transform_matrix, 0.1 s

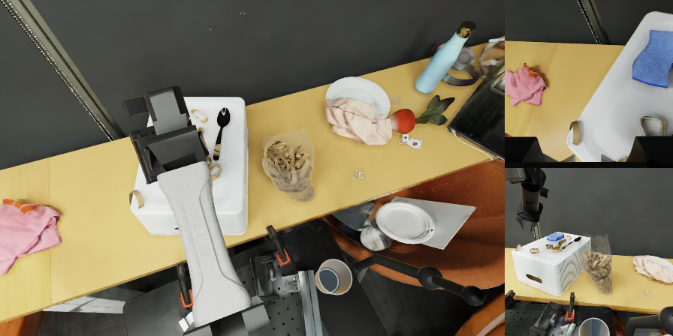R 446 162 271, 43 53 -73, 43 -83 -36, 29. Camera 150 0 827, 45 -7 -89, -15 -99 0
matrix: 0.796 0.427 0.430 0.446 0.157 -0.830 0.534 0.162 0.585 -0.358 -0.728 0.271; gripper: 0.029

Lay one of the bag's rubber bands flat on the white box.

matrix: 0.844 0.422 0.332 0.444 0.156 -0.784 0.600 0.191 0.513 -0.455 -0.728 0.232
